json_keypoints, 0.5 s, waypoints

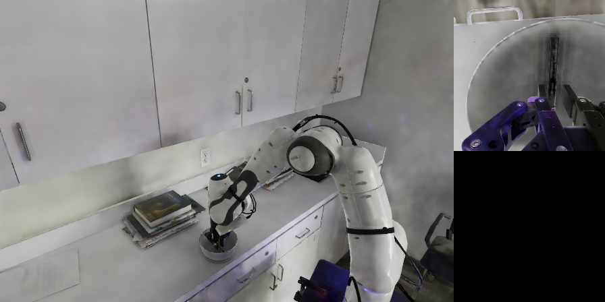R 569 -42 38, 0 0 -100, 35 94 0, 24. Camera 46 676 859, 52 -77 -38, -83 -56 0
{"arm": {"points": [569.4, -42.2, 157.8, 561.5, -62.5, 37.8, 576.7, -21.5, 37.8]}}

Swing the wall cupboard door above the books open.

{"arm": {"points": [566.8, -46.0, 222.2, 559.9, -68.3, 102.3, 576.1, -25.5, 102.1]}}
